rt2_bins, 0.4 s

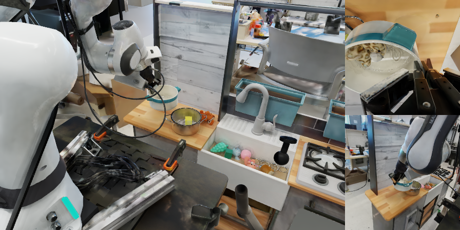R 616 178 120, 40 0 -92, 0 100 0, 6. Camera -134 -390 663, 69 43 -58, 52 -85 -1

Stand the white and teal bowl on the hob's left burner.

0 128 91 128 127 128 123 254
